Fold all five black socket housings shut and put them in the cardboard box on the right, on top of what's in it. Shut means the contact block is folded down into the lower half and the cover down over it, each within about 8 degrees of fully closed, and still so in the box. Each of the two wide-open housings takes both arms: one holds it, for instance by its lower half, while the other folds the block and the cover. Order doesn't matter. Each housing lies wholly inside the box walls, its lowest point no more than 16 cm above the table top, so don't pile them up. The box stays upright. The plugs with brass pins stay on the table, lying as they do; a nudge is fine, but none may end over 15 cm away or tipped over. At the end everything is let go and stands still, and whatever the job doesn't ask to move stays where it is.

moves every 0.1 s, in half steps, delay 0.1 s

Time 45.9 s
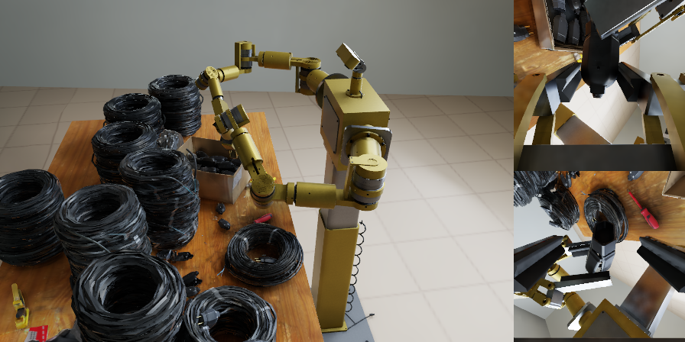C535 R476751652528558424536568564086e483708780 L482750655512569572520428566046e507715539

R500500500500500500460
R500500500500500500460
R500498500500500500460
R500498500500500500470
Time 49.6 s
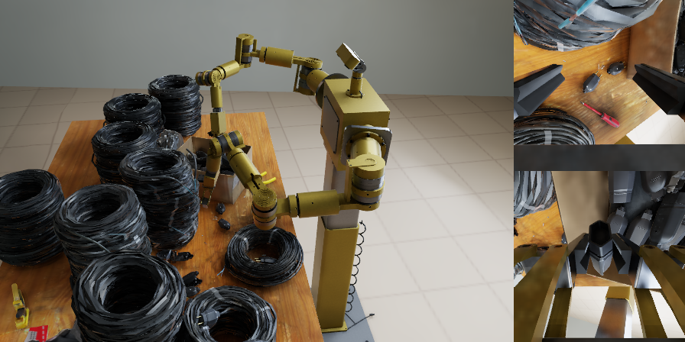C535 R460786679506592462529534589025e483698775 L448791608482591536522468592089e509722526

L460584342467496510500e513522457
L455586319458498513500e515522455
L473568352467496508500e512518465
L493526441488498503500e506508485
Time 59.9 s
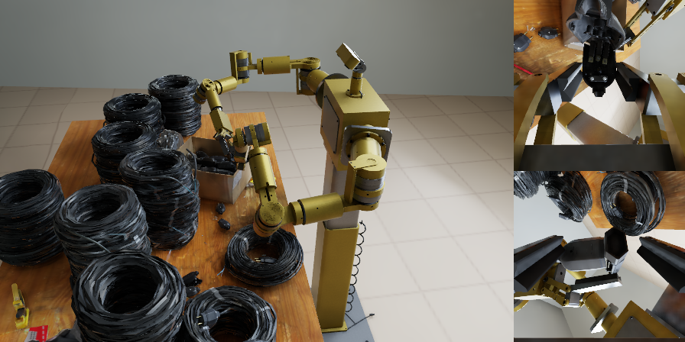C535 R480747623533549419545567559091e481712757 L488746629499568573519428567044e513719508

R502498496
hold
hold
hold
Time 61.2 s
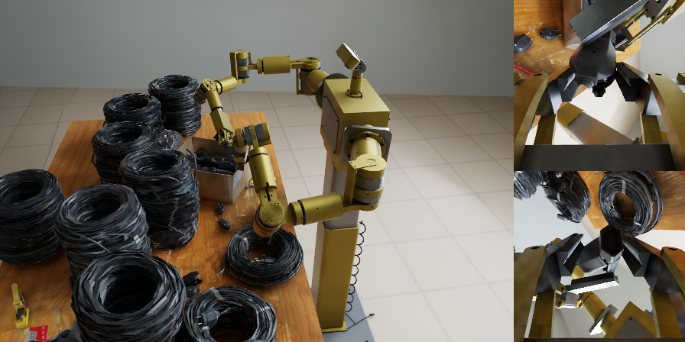C535 R480748624533550420544566560048e481712757 L487746628499568573519428567044e513719508

hold
hold
hold
L500500502500502500540
L500498500500502500540
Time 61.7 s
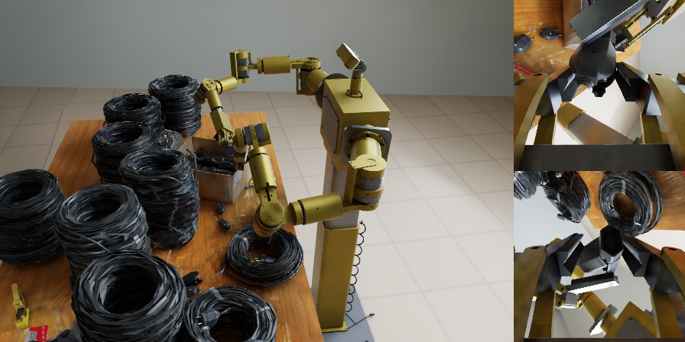C535 R480747623533550420545566560045e481711757 L487746628499568573519428567048e513719508

R498498498498500500460 L502498502500500500539
R500502500500500500475 L500500500500500500519
R500502500500500500475 L500500500500500500507
R500498500500500500475
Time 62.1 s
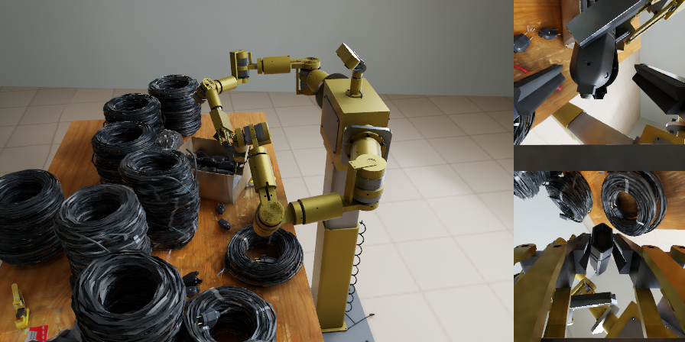C535 R480746623533549419545567559027e481711757 L487746629499568573520428567089e512719509

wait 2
R484516512504500504490e499500506
R444556548514502516490e500496516
R396600596527504529490e499490528
R358626646538506535490e500486536
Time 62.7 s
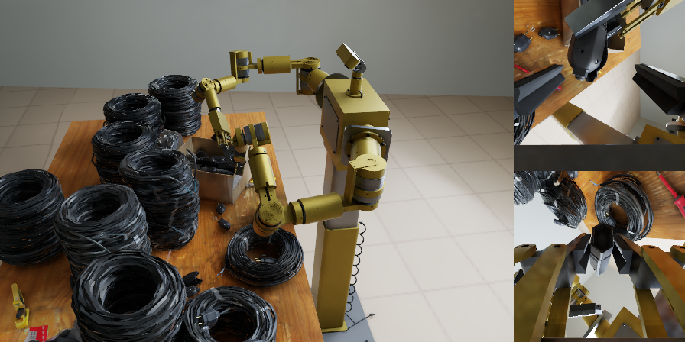C535 R474755629529558424539566565027e481711758 L487746629499568573519428567089e512719509

R343632691548508534490e501482538
R351622720553508528490e501482538
R379594721548508518490e504484535
R415566689539508511490e503486529
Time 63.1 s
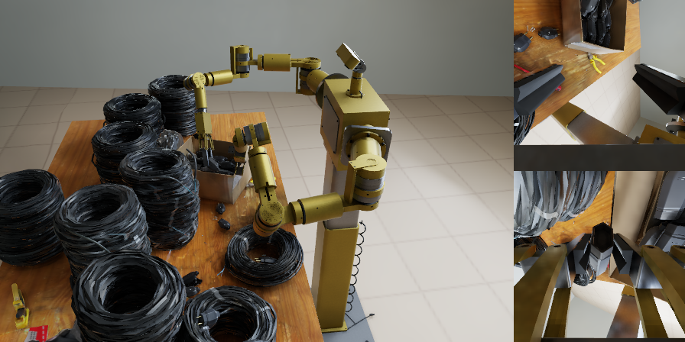C535 R444782670511585449528547584027e481708765 L487746629499568573519428567089e512719509

R451534621526506505490e502490518
R480510550510502501490e501496506
R495500507
hold
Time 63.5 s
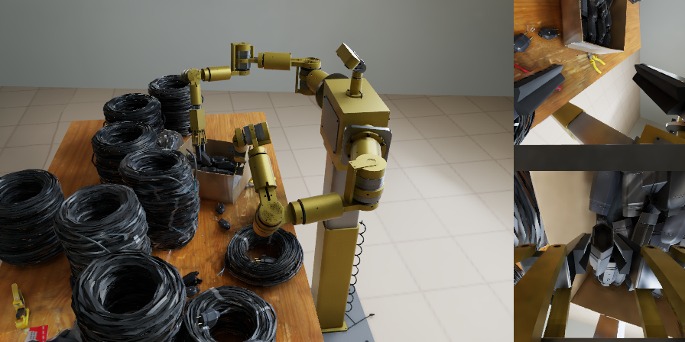C535 R435789693506593463529533590027e481706769 L487746629499568573519428567089e513719509

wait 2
L477522487496496502500e500502498
L419580452481484504500e502506496
L353652396463470504500e505512495
L319712326449462506500e507520491
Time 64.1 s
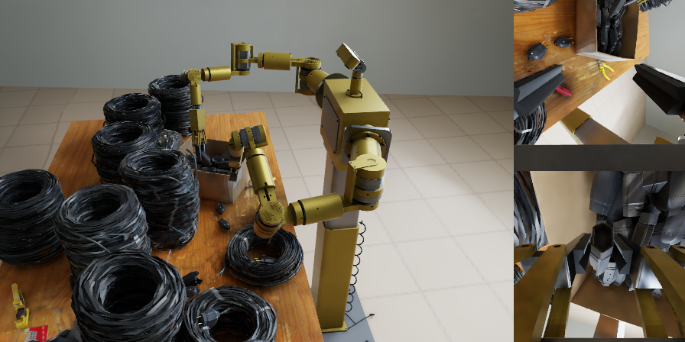C535 R435789693506593463529534590027e481706769 L475757622492575566516436575089e513719508

L394636379468476502500e505514491
L408642340460478501500e505514493
L381686248437472507500e507520495
L431628319456480501500e505516495
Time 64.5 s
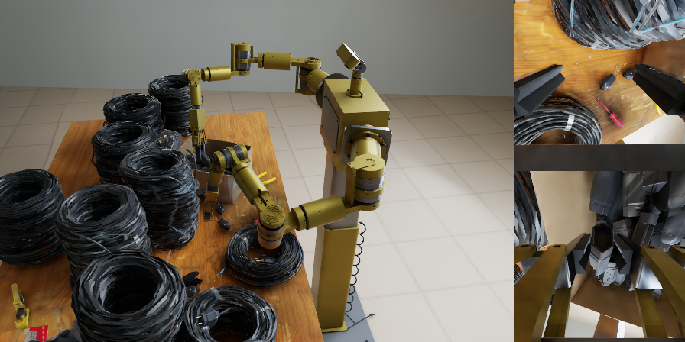C535 R435789693506593463529534590027e481706769 L447792587477591535501465594089e514722507

L460598326460486499500e505514495
L456596293451486502500e505514495
L476574330462488500500e505514493
L494528431486496498500e502506498
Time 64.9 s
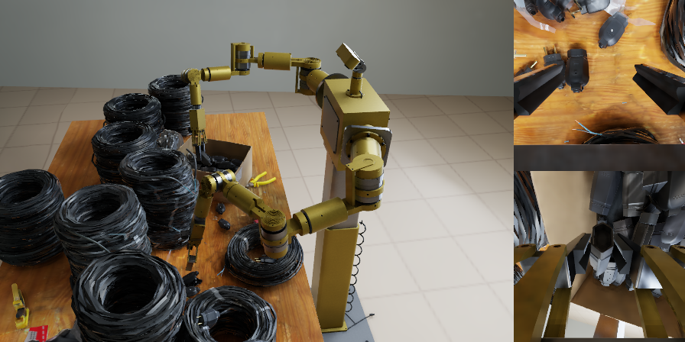C535 R435789693506593463529534590027e481706769 L436813547474597501490497599089e515725506

L500508486
hold
hold
hold
R500506500 L496506500498498498464
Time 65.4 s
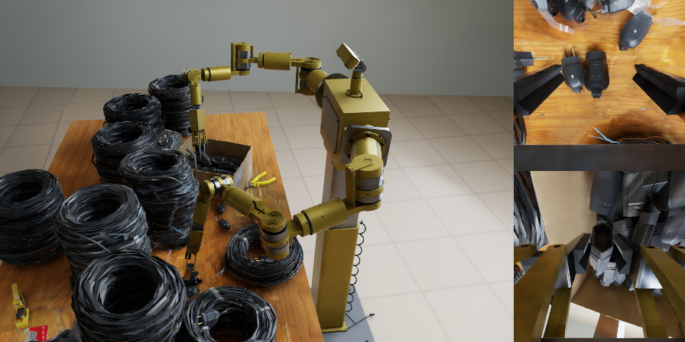C535 R435789693506593463529534590027e481706769 L436816542474597497489500599089e515726506

R500512500 L492514501500498496464
R500516500 L489514505500498496473
R500516500 L488516503500496496493
R502516500 L487516505500498496500
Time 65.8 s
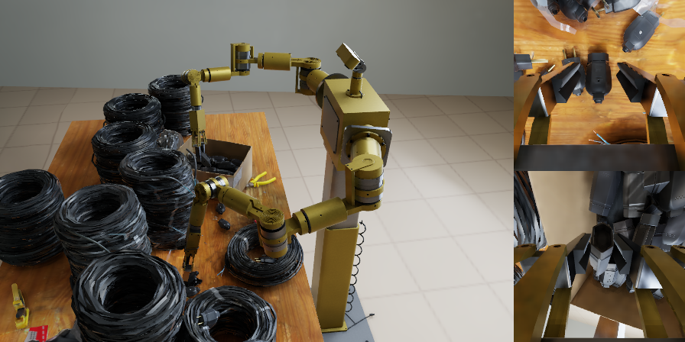C535 R434791693506593463530534589027e481707769 L434818541477597496487501599051e514726509

R502516500 L489516505500498496500
R502510500 L494508503
R500510502 L496510502
R500512502 L498516500
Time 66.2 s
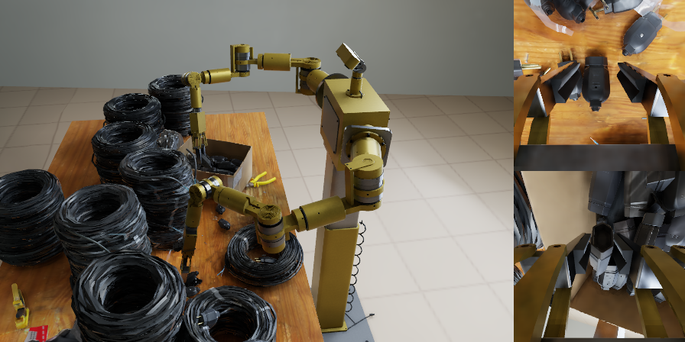C535 R435793692506593463529534589027e481708769 L432821541479598496485501599052e512727514

R502514500 L498518500
R500514500 L498516500
R500514500 L498516502
R502512500 L498514502
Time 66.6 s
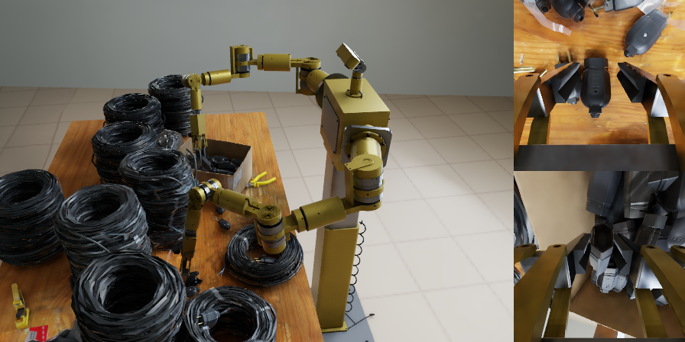C535 R435795692506593463529534589027e481710769 L432824541479598496485501599052e512728515

R502508502 L498510500
R500508502 L500510500
R500508500 L500510500
R500508500 L498510500
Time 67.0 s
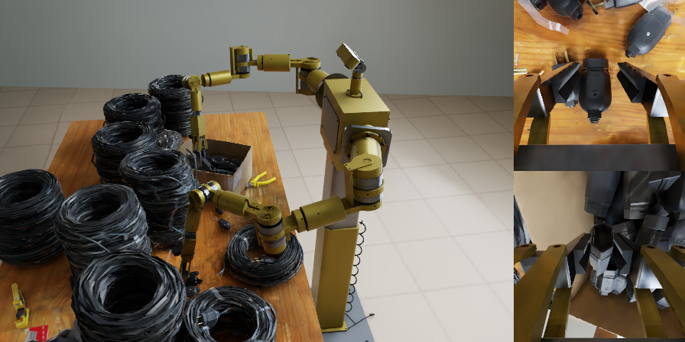C535 R435797692506593463529534589027e481710769 L431826541479598496485501599052e512729516

R500508500 L498510500
R500508500 L500508502
R502506500 L500506502
R502504502 L500506500
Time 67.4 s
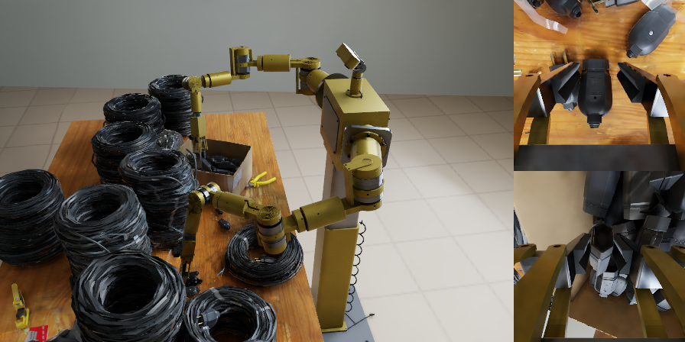C535 R435798692506593463529534589027e481711769 L431828541479598496485501599052e512730516

R500504502 L500506500
R500506500 L500506500
R500506500 L500506500
R500504500 L498506500
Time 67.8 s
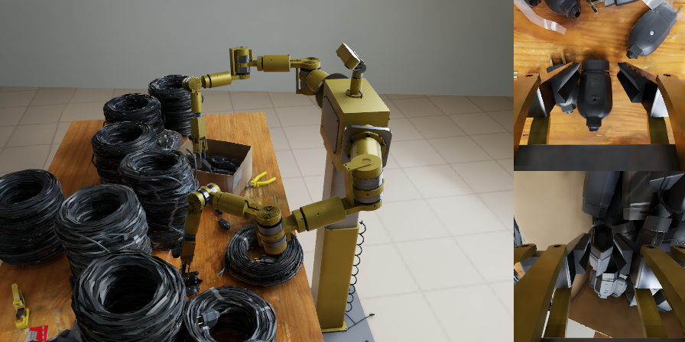C535 R435799692506593463529534589027e481712769 L431829541479598496486501599052e512730517

R500504500 L500506500
R500504500 L500504500
R500506502 L500504500
R500504500 L498506500
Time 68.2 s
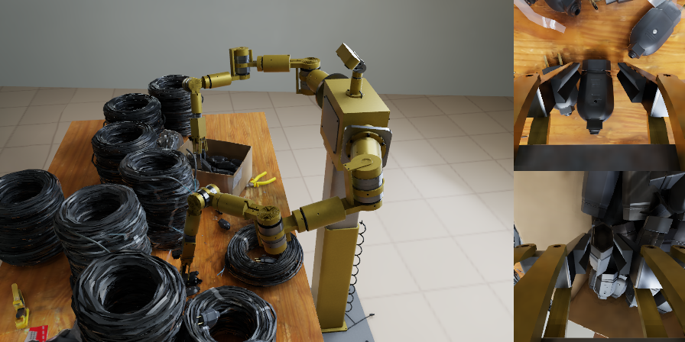C535 R435800692506593463529534589027e481712769 L431830541479598496485501599052e512731517

R502504500 L498506500
R502504500 L500506500
hold
hold
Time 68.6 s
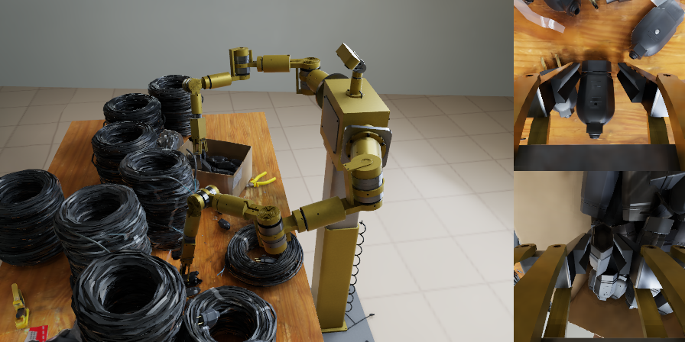C535 R435800692506593463529534589027e481712769 L430831541479598496485501599052e512731518

hold
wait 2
R500502500500500500540 L500500500500500500478
R500500500500500500540 L500500500500500500478
R500500502500500500540 L500498500500500500485
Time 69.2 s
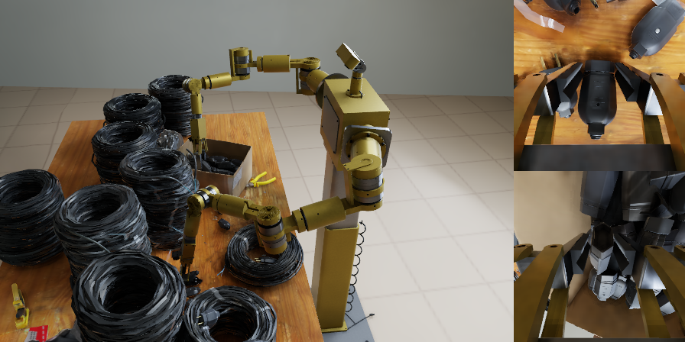C535 R435800692506593463529534589041e481712769 L430831541479598496485501599044e512731518

R498500500500500500540 L500498500500500498488
R498474504500502502526 L502472500500500500488
R499450506498502502515 L504446502500500500488
R513438473493504507500 L514424518506502499490
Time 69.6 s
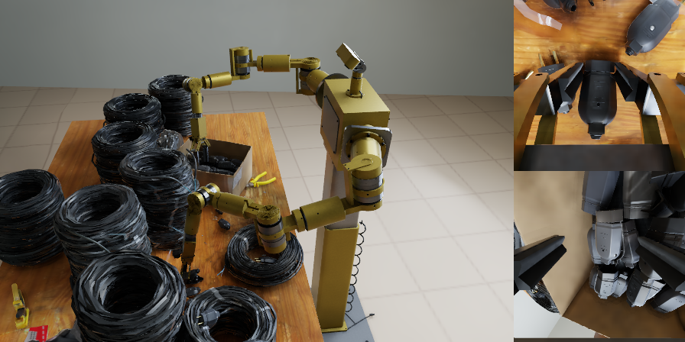C535 R435798692506592462529535589090e482711770 L431828542480598496486501599043e512730517

R530436437489506511500 L524410537514504498490
R541436424486502512500 L529416560519506496490
R541438422486504512500 L531424576521504496490
R541440422486504512500 L530430586521506494490
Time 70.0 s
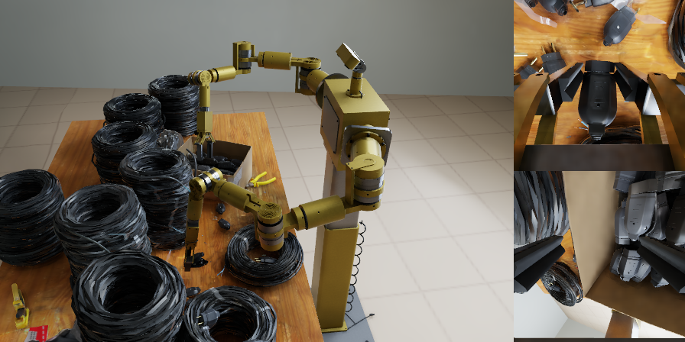C535 R442785679498589455531544585091e483707776 L437812551483598507488491599043e512723512

R544440421488504513500 L528430588523508495490
R542440418488504513500 L524430589523506495490
R542438418486504512500 L523432591521506494490
R544438417486504512500 L521430595521506496490
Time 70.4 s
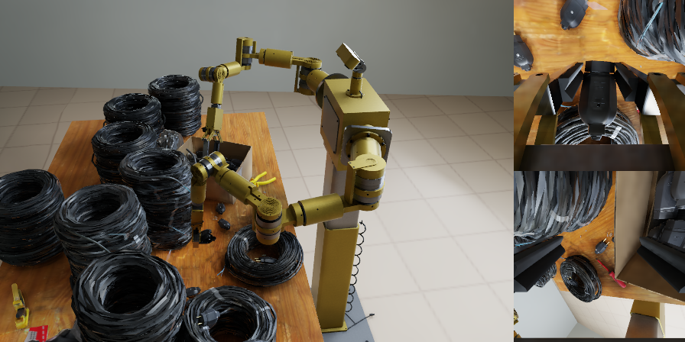C535 R450773662488584447531554578091e483702776 L444798569488597523491476597043e511718513

R544438417488502513500 L519430595521506496490
R546438415488502515500 L517432593521506494490
R546438415488504515500 L517430595523506495490
R546438415488502513500 L517430595523506495490
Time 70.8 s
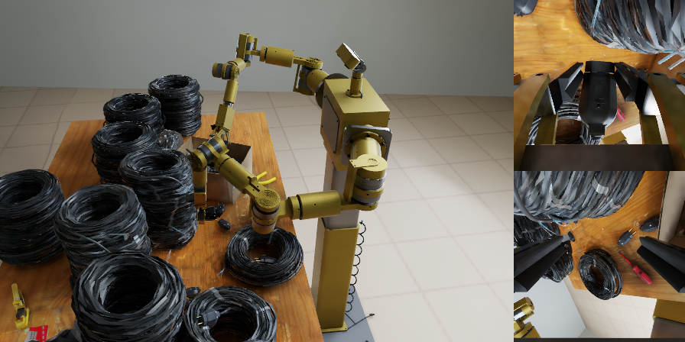C535 R458760645478577440530564571091e483695769 L448785588492592538493462592043e510714518

R546438415486502512500 L517432593521508494490
R541448428489502511500 L515442580517506496490
R535458442493502509500 L512452566514504498490
R518476468497500506500 L508474535508504499490
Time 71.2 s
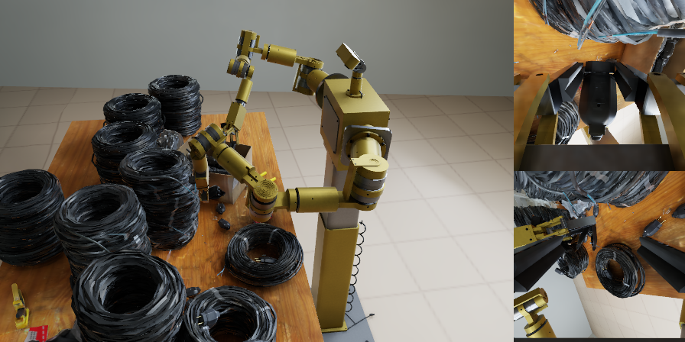C535 R466749629471570435527572564091e484688759 L451772605497587550495450586043e508710524

R507492489 L503492510
hold
hold
hold
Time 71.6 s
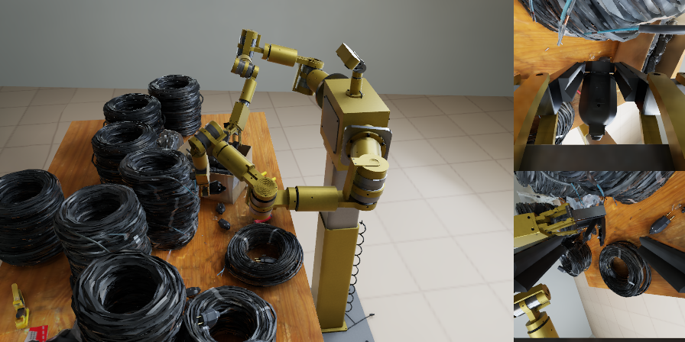C535 R469747626470569434525573564091e485686756 L451770608498585552496448585043e508710526

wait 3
L505480527506500499490
L512462552513502495490
L520446573517506496490
L524438583519506494490
L527438578515504496490
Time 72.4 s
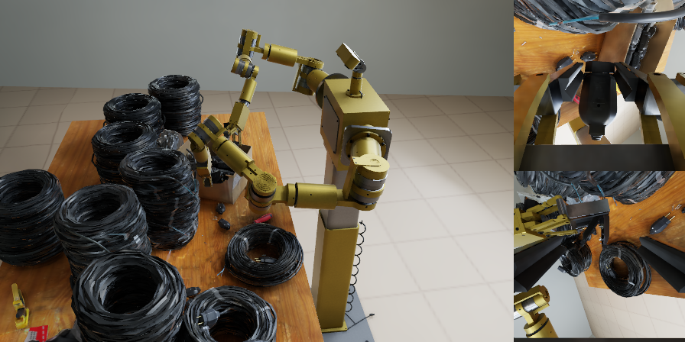C535 R469747626470569434525573564091e485686756 L454762619502580560496440580043e507708530

L528442568510502499490
L522452551
L516462538
L510478521
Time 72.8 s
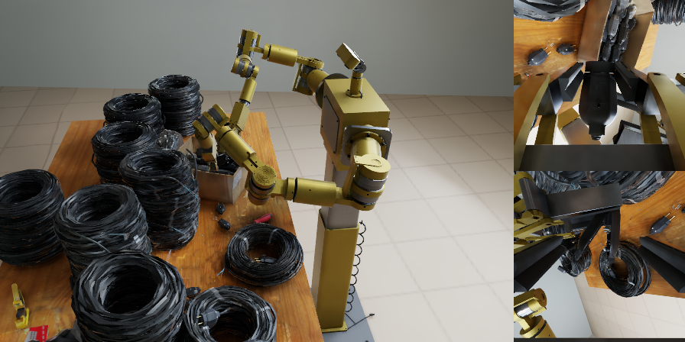C535 R469747626470569434525573564091e485686756 L459751632504576565496435576043e507704535

L503492506
hold
hold
R500500500500500500460
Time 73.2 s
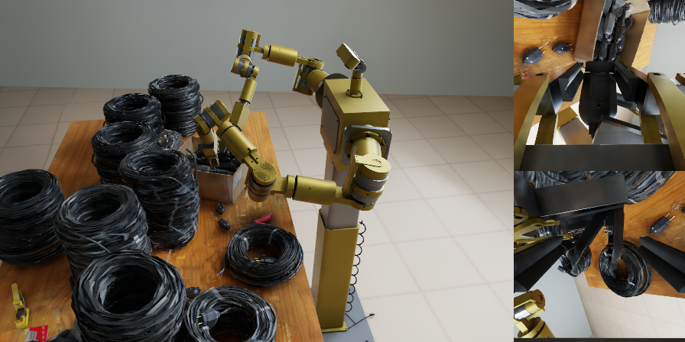C535 R469747626470569434525573564091e485686756 L460749634504576565497435576043e507703537

R500500500500500500460
R500500500500500500460
R500500500500500500460
R500500500500500500460
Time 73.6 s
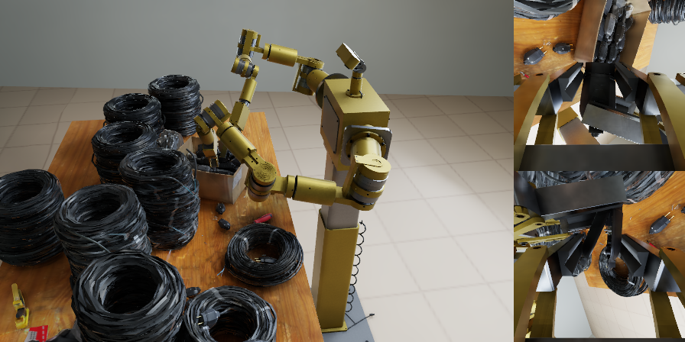C535 R469747626470569434525572564041e485686756 L459749633503576565497435576043e507703536

R500498500498500500466
R500498500498500500475
R498498500500500500475
R498498498500500500475
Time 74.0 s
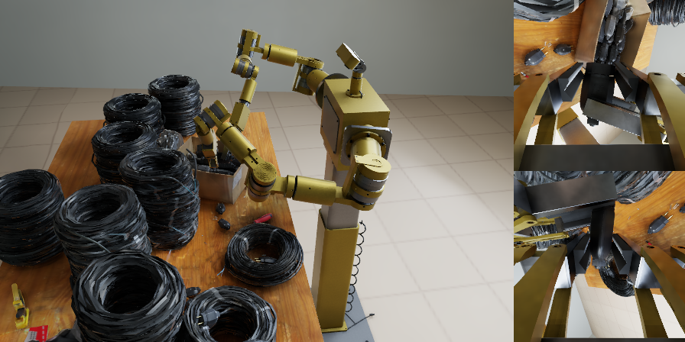C535 R469748627470569434526572564027e485686756 L459749633503576565496435576043e507703536

hold
hold
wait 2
L502500502500500498540
L502500502500500498540
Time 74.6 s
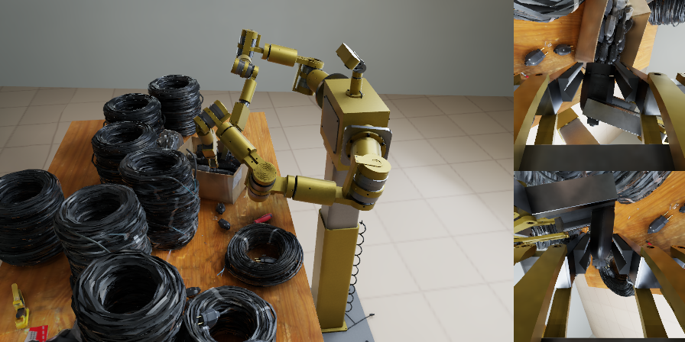C535 R469748627470569434526572564027e485686756 L459749633503576565496435576047e507702536

L502500502500502500540
L500500500500500500521
L500500500500500500508
hold
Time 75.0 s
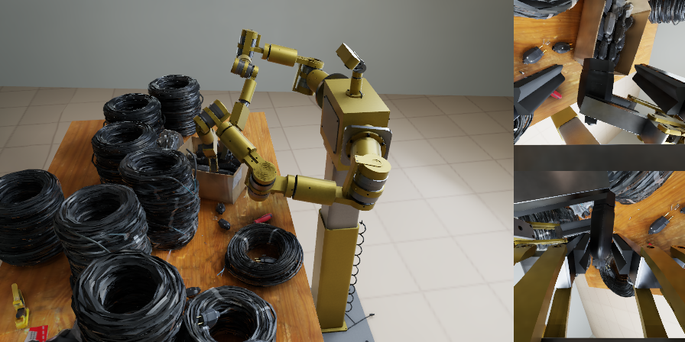C535 R469747627470569434526572564027e485686756 L460749634504576565497435576089e507702537

hold
hold
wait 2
R498524520508502499490e502496500
R489586573530502498490e502492500
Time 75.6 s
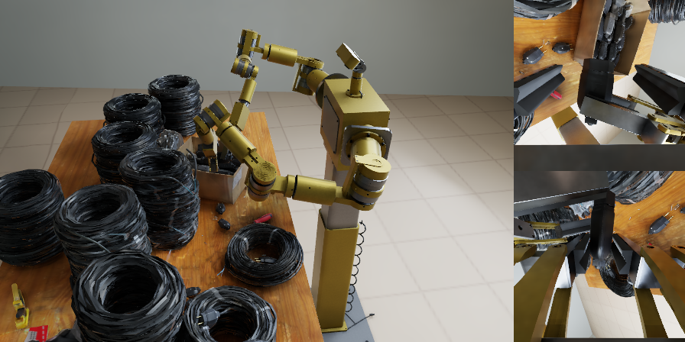C535 R468748627470569434526572564027e485686756 L460749634504576565497435576089e507702537

R483648645557502495490e504488500
R487674712576502489490e506482499
R498658758584500484490e508478501
R512616773583500480490e508476501
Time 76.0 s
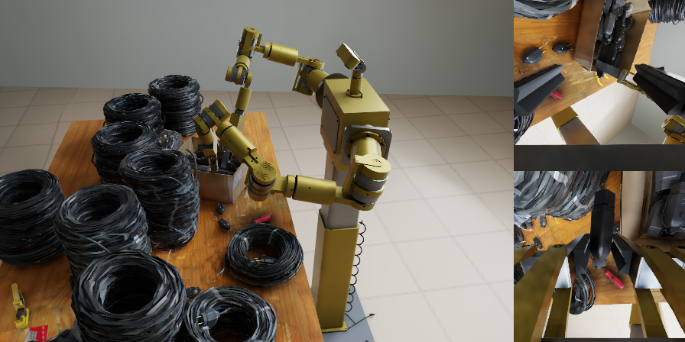C535 R466778662475592471529535589027e486684757 L460749634504576565497435576089e507702537

R523568752573502476490e508476501
R525530698555502478490e508480499
R518508619532502488490e506486501
R505500547513502495490e502494500
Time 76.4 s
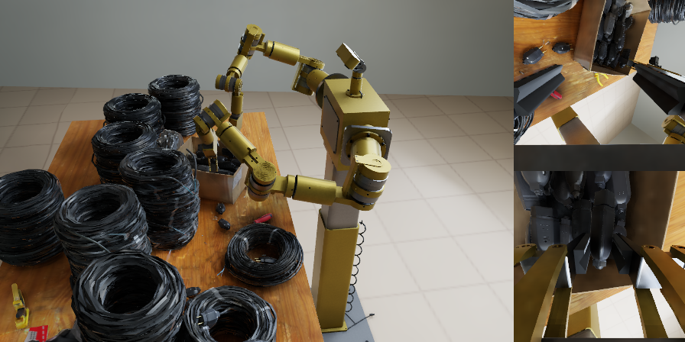C535 R471791709490598517531487594026e487680757 L460749634504576565497435576089e507702537

R499500508
R500500500
hold
hold
